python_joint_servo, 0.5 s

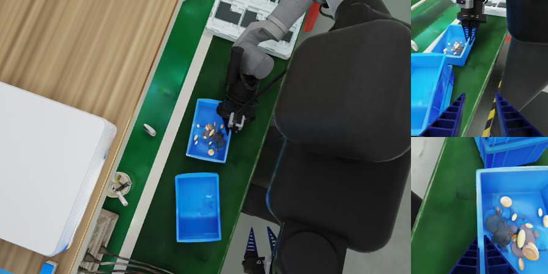R joints -30 -58 65 -117 -72 38 -139, 182 -35 50, -9 70 -71, 99 14 1, 8. L joints 94 102 -4 -130 28 -48 119, 16 214 201, 36 -79 -49, -92 -39 -5, 44. Camera 204 133 1077, 5 -13 -99, -94 -34 0
right.servo_j([-0.518, -1.018, 1.142, -2.050, -1.260, 0.656, -2.427])
right.gripper.move(0.008)
left.servo_j([1.644, 1.778, -0.074, -2.266, 0.490, -0.836, 2.079])
left.gripper.move(0.044)

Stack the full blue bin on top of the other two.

right.servo_j([-0.611, -1.122, 1.055, -2.253, -1.333, 0.768, -2.297])
right.gripper.move(0.000)
